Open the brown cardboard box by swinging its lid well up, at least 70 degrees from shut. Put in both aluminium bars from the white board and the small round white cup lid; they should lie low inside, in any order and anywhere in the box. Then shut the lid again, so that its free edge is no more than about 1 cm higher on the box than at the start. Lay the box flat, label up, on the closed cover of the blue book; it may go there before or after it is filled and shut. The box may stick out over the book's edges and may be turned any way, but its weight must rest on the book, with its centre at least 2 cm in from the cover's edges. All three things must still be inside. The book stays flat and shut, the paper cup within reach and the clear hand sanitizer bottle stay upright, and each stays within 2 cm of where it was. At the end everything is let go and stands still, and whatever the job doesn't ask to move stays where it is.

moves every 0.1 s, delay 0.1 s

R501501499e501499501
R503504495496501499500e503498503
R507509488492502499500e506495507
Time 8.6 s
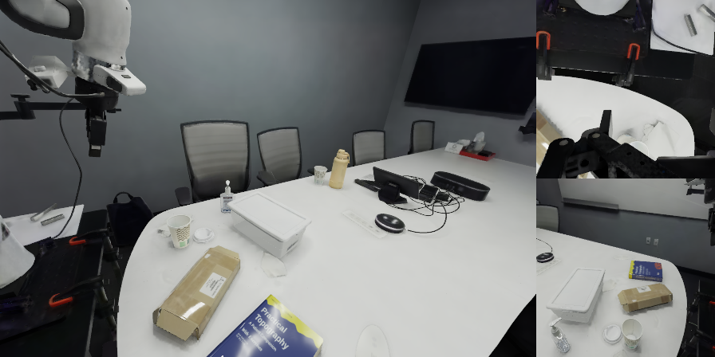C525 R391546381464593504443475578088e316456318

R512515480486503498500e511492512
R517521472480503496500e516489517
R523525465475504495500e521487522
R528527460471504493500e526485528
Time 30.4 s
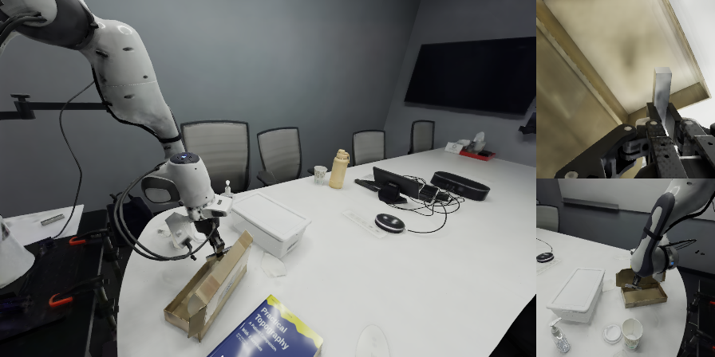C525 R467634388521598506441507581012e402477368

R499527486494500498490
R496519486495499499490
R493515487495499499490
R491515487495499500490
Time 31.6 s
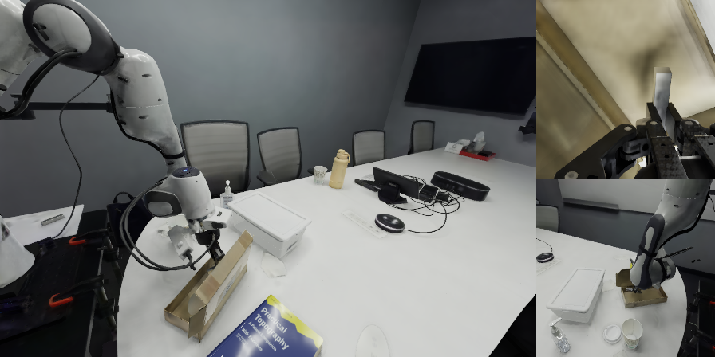C525 R468644385523597500442514580012e406486374

R500495501
R499496501
R499497500
R498498500
R498499500
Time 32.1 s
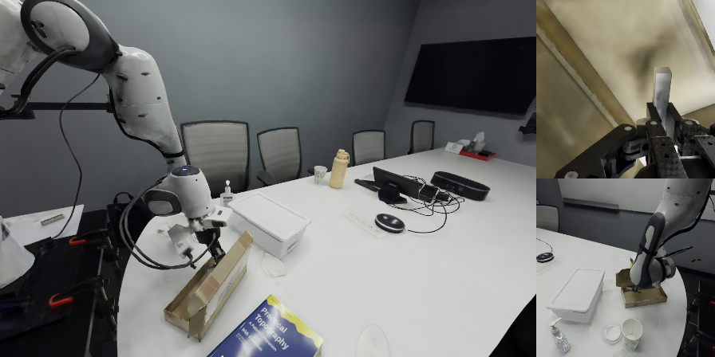C525 R468642385524597500442514581012e405485374

hold
hold
hold
hold
hold
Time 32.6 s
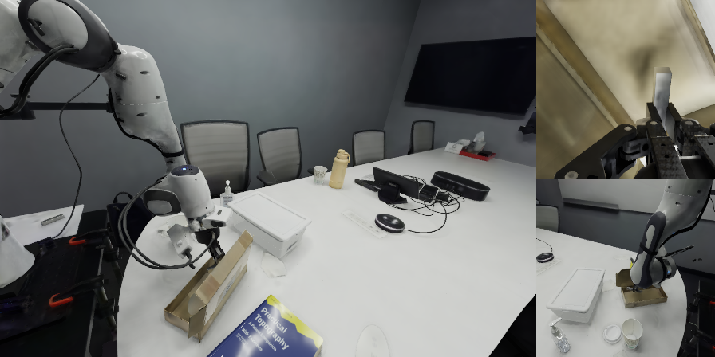C525 R468642385524597500443514581012e405485374

hold
hold
hold
hold
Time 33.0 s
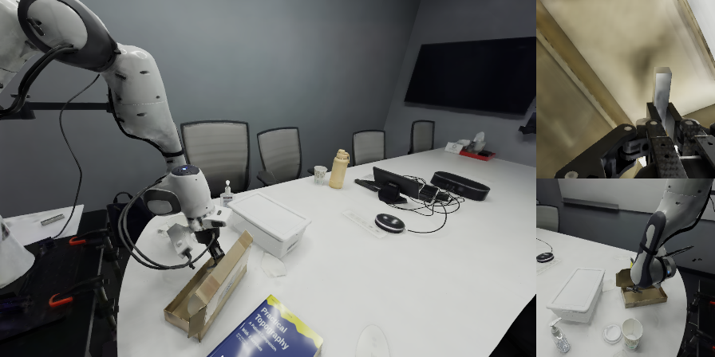C525 R467642385523597501443513581012e405485374

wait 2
R500511500
R500521500
R500532500
R502541499
R505540499
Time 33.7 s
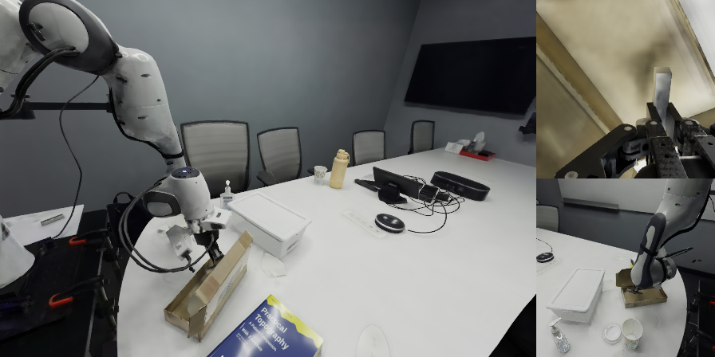C525 R466645385521598502442511581012e407487373

R507536499499500497490
R508530500499500497490
R509524500499500496490
R509517501499500496490
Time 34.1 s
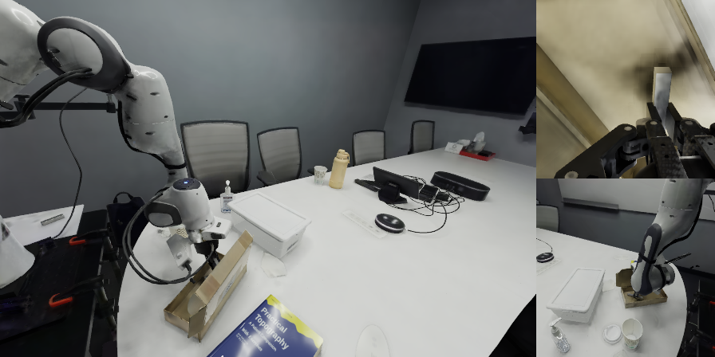C525 R465653385520598502442511580012e411493373

R508513500499500497490
R507510500499500497514
R506508500499500497514
R506508499499500497514
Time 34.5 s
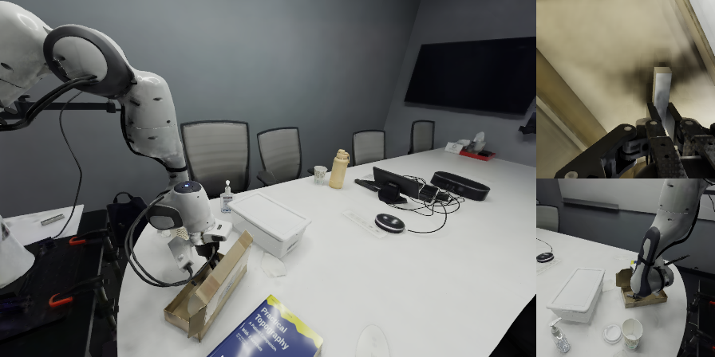C525 R466655385521598502442511580017e412495373

R505508499499500497505
R504508499
R502507500
R501504500
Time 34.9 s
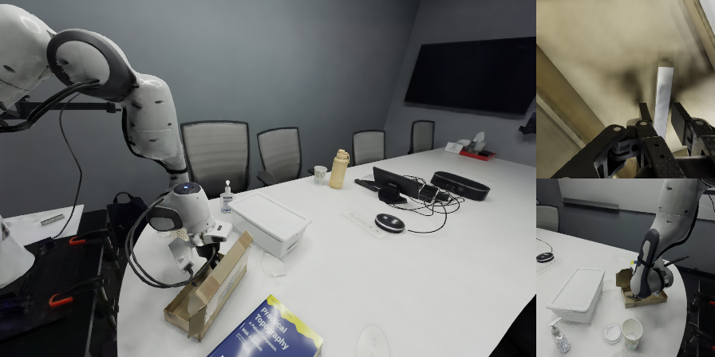C525 R467656385523597501442513580027e412497373

hold
hold
hold
hold
